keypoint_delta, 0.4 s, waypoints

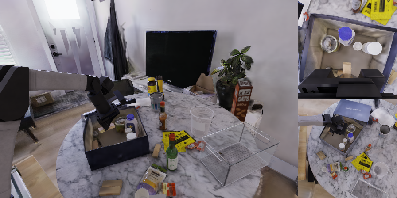R -239 426 562, 19 95 24, 50 11 -86, 22. Camera 554, -3 45 89, 100 6 0

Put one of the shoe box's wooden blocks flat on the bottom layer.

R537465370475503489467497542
